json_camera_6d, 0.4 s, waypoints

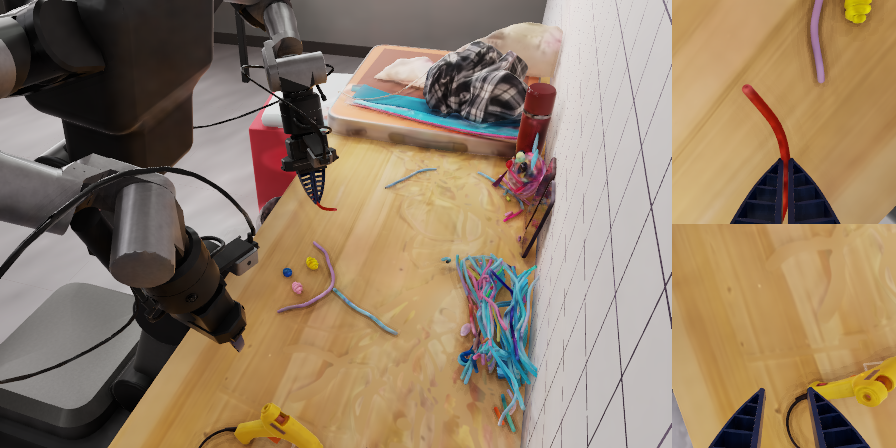R -158 175 877, 20 58 79, 81 35 -46, 29. L -46 -59 1333, 14 93 33, -91 25 -32, 3. Camera 831, -1 -80 -61
{"right": {"position": [-0.158, 0.175, 0.877], "rotation": [0.547, -0.732, 0.406, 0.813, 0.350, -0.464], "gripper": 0.029}, "left": {"position": [-0.046, -0.059, 1.333], "rotation": [0.382, 0.254, -0.889, -0.913, 0.254, -0.319], "gripper": 0.003}}

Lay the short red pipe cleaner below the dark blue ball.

{"right": {"position": [-0.159, 0.175, 0.877], "rotation": [0.547, -0.732, 0.406, 0.814, 0.351, -0.463], "gripper": 0.028}, "left": {"position": [-0.102, -0.002, 1.262], "rotation": [-0.033, 0.295, -0.955, -0.999, -0.011, 0.031], "gripper": 0.000}}
